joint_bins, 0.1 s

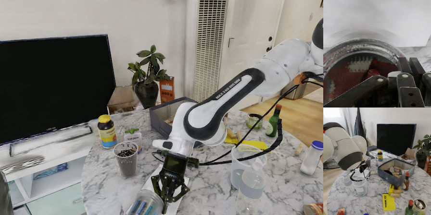R joints -25 69 51 -101 -8 145 -98, 542 358 50, -25 66 -71, -94 -33 2, 6. Camera 267 612 584, 65 -61 -44, -69 -72 -2

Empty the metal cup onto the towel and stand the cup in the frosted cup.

128 129 129 128 128 129 128 0
